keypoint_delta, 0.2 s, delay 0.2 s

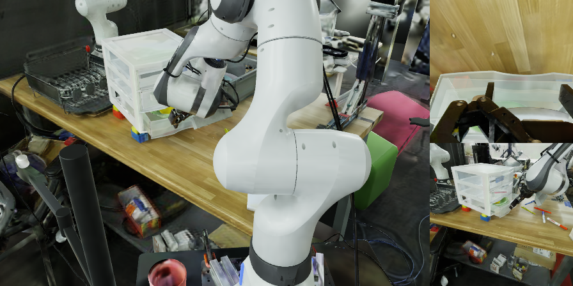R -101 690 1203, -28 85 45, -84 1 -54, 75. Camera 793, 0 54 84, 100 0 0

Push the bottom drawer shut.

R480510538499497507492495502
